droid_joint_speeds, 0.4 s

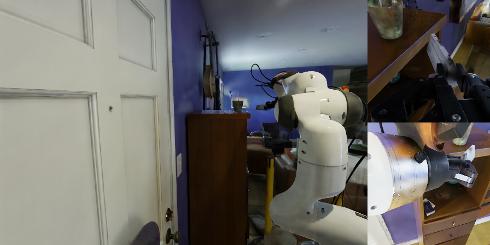R joints -98 -4 16 -100 67 144 109, 694 195 30, 69 65 -33, 67 -74 -4, 20. Camera -625 97 100, 87 48 -13, 48 -88 -3

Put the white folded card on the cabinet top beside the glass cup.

[0.05, -0.21, -0.01, 0.00, -0.08, -0.25, 0.17, 1.00]
